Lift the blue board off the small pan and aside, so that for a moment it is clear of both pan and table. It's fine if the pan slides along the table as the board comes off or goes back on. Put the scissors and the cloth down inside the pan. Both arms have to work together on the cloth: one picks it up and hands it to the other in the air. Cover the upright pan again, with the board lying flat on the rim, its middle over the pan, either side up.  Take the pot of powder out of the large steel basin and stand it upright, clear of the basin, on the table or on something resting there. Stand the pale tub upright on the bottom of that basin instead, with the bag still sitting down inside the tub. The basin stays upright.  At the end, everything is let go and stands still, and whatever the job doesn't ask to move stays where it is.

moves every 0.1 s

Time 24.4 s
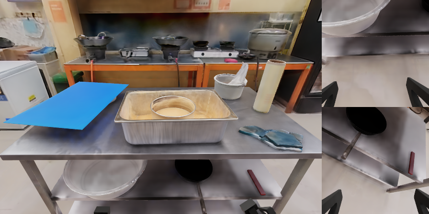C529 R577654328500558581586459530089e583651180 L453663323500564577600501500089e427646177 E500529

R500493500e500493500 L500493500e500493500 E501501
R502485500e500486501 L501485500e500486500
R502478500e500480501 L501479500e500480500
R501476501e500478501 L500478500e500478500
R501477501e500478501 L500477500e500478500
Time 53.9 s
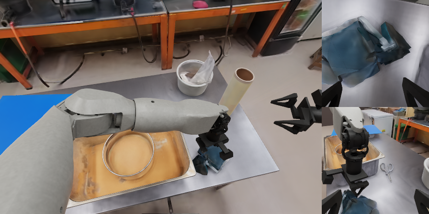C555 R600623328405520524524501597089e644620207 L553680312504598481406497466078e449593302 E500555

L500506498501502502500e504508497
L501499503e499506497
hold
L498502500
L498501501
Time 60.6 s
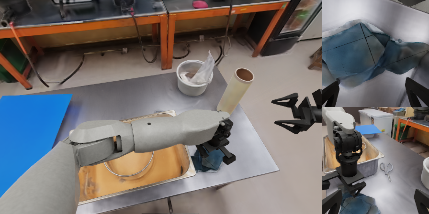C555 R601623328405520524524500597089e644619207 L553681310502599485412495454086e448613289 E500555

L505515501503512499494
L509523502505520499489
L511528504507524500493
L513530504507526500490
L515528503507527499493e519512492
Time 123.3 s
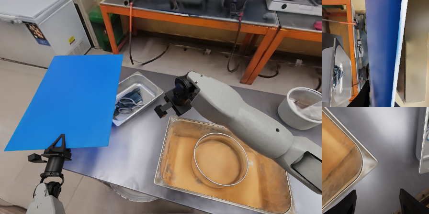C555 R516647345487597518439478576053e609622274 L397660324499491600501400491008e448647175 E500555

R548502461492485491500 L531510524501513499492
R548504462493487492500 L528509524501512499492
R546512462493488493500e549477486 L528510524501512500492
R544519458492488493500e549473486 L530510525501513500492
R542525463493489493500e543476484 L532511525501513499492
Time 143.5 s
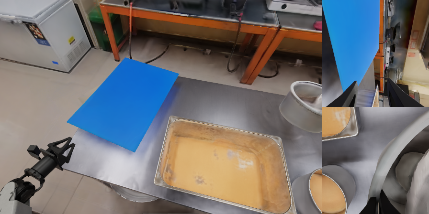C555 R659638330475597500532508594003e676559225 L408657314537526589510404524038e416630161 E500555

R464480476508482498498
R464481475508481498498
R463482475507481498498
R462483478507482498498
R460484480508482499498
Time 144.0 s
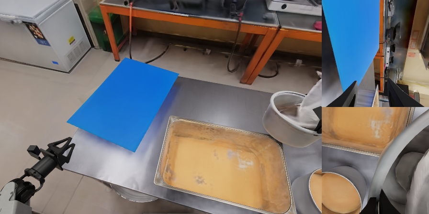C555 R637635311475597492501508600003e678552215 L408657314537526589510404524038e416630161 E500555

R457486482508483500498
R455488482508483500498
R453490483508484499498
R451491484508484500498
R450491484507484501498
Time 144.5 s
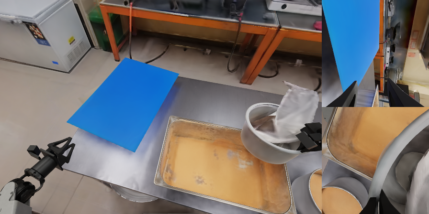C555 R614635293477596486474508596003e678550212 L408657314537526589510404524038e416630161 E500555

R451492485507483501498
R449493485507483501498
R446494485507483502498
R450501487507483502498
R456507491507483502498
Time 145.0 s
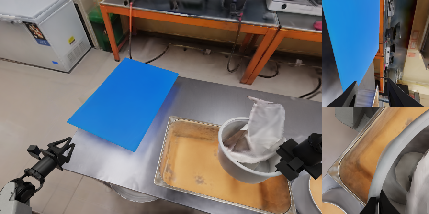C555 R592637279481596481449507586003e677555216 L408657314537526589510404524038e416630161 E500555

R467521499507489502498
R474530504507495502498
R484542510506498502498
R491548514505499502498
R495553518506499502498e492534507
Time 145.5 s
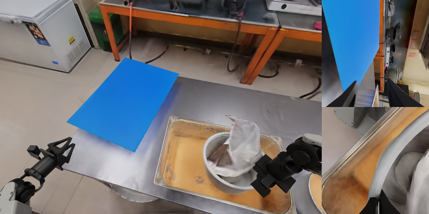C555 R585656274483596479444508583003e675566224 L408657314537526589510404524038e416630161 E500555

R495552519507499503498e491536505
R492554518507498504498e490537504
R495565514506499503498e489540504
R496560510505499502498e489537504
R495548508505499503498e491529502
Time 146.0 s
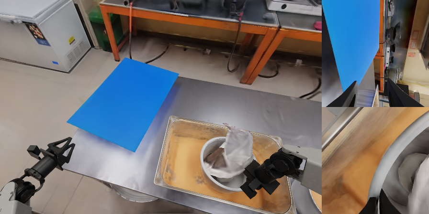C555 R585678276483597483444505583004e672578225 L408657314537526589510404524038e416630161 E500555

R495527509505499503497
R501516507
R502507509503499501495
R502505509503500501495
R502505509
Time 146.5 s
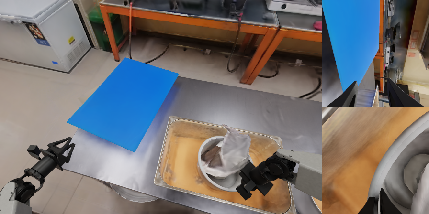C555 R584683276481597484443502582006e671582225 L408657314537526589510404524038e416630161 E500555

R502505509
R502505509
R502505509
R502505509
R502505509
R502505509
R502505509
R502505509
R502504509
R502505509
R502505509503500500528
R502505509503500500528
R501503509503499501521
R498495513504499501500
R498495511503499501500
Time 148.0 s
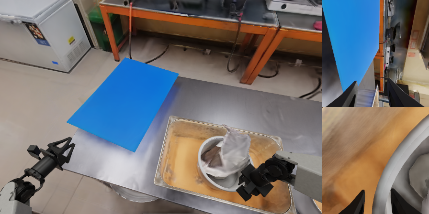C555 R585685276482597484444503583032e671582225 L408657314537526589510404524038e416630161 E500555

R499497507
R499499503
R502491502
R503483503
R506471505
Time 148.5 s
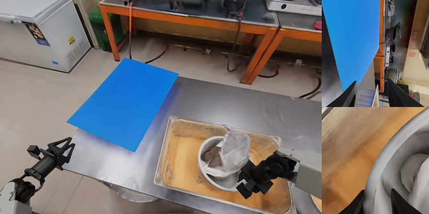C555 R584681277480597485443501582032e671580225 L408657314537526589510404524038e416630161 E500555

R512464506
R514458503
R515456499
R516453492
R519451489
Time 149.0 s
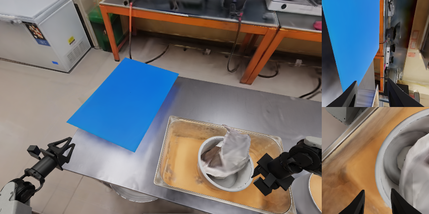C555 R589659277479597485443500582032e676564220 L408657314537526589510404524038e416630161 E500555

R520450486
R520453487
R515469491
R512478494
R508479494
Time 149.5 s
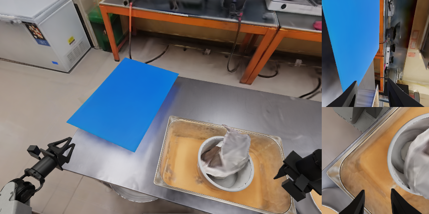C555 R596642273481597486443501582032e678547211 L408657314537526589510404524038e416630161 E500555

R505485495
R505494499e499488496
R502500500e500494500
R501504496
R501505494
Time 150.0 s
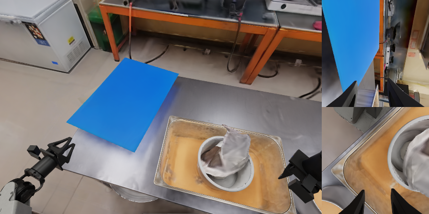C555 R596637272481597486443500582032e678542209 L408657314537526589510404524038e416630161 E500555

R501502498
hold
hold
hold
hold
hold
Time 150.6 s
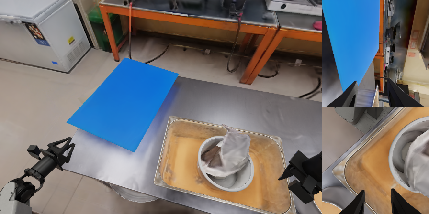C555 R596638271480597486443500582032e678542209 L408657314537526589510404524038e416630161 E500555

hold
hold
hold
hold
hold
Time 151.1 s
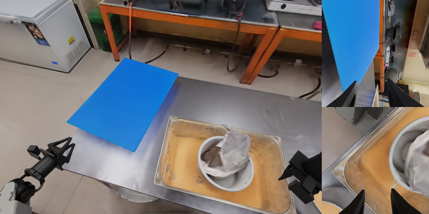C555 R596638271480597486443500582032e678542209 L408657314537526589510404524038e416630161 E500555

hold
hold
hold
hold
hold
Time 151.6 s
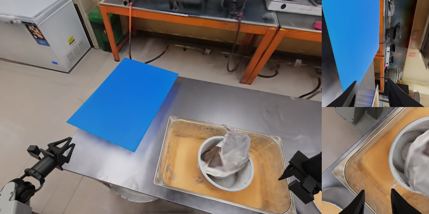C555 R596638271480597486443500582032e678542209 L408657314537526589510404524038e416630161 E500555

done
